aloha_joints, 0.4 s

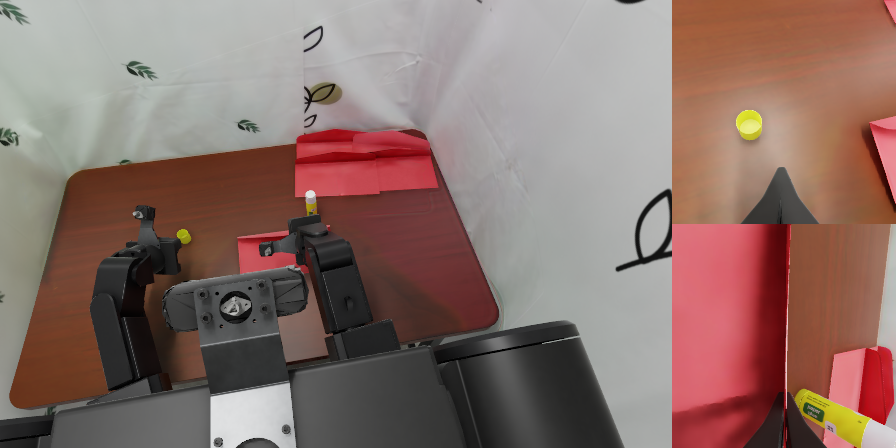R joints -10 -12 7 -95 92 60 0, 467 -47 43, 70 22 -68, 70 0 71, 1. L joints 7 -3 14 97 17 -26 -62, 456 216 84, 69 -28 -67, -27 -95 13, 0. Camera -17 -46 818, 53 -10 -84, -18 -98 0
[0.114, -0.051, 0.243, 1.701, 0.295, -0.452, -1.090, 0.00, -0.176, -0.213, 0.131, -1.656, 1.598, 1.051, 0.005, 0.01]

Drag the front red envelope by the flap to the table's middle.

[0.114, -0.051, 0.243, 1.701, 0.295, -0.452, -1.090, 0.00, -0.180, -0.197, 0.190, -1.634, 1.475, 1.043, 0.110, 0.00]
